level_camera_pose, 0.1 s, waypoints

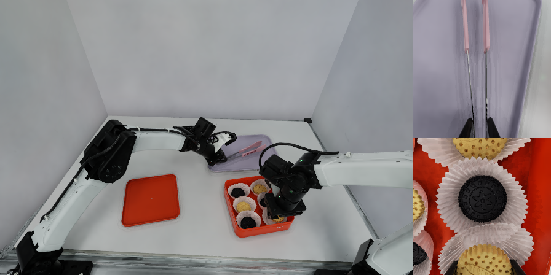R 229 605 343, -1 99 13, 99 -1 16, 46. L 75 613 593, 64 71 28, 39 0 -92, 13. Camera 655, 1 64 76, 100 -1 0
R557651336499599513599499516046 L519653398564571528539500408013

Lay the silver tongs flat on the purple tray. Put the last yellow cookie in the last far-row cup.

R557652337498599512599499517030 L518657398564572527539499408000
